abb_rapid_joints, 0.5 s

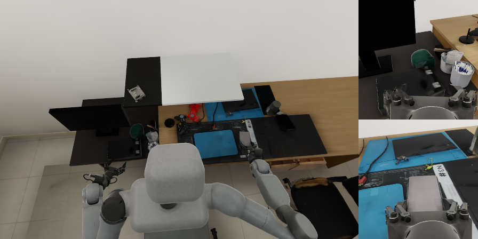R joints 44 -32 -107 112 72 -11 7, 385 -542 70, 78 -9 -62, -12 -99 0, 77. L joints 117 -69 -71 -136 -23 32 33, 293 325 129, 78 -24 -58, -29 -96 0, 89. Camera -88 -42 1328, 48 -3 -88, -7 -100 -1
T_ROB_R: MoveAbsJ [43.8,-32.2,-106.6,111.8,72.4,-10.6,6.7], vmax, fine, tool0;
T_ROB_R: g_MoveTo 76.6;
T_ROB_L: MoveAbsJ [116.9,-68.8,-71.3,-135.8,-22.6,32.3,32.6], vmax, fine, tool0;
T_ROB_L: g_MoveTo 89.4;

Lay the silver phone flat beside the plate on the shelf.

T_ROB_R: MoveAbsJ [43.6,-32.2,-105.5,113.2,72.4,-11.5,6.9], vmax, fine, tool0;
T_ROB_R: g_MoveTo 63.5;
